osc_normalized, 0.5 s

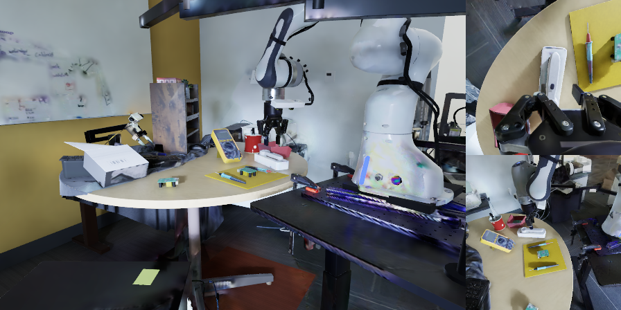R 493 -92 99, 0 1 -100, 17 99 1, 54. Camera -335 761 304, 77 -60 -21, -62 -79 -1

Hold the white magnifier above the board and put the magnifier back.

[0.006, -0.019, -0.039, -0.001, 0.004, -0.009, -0.23]
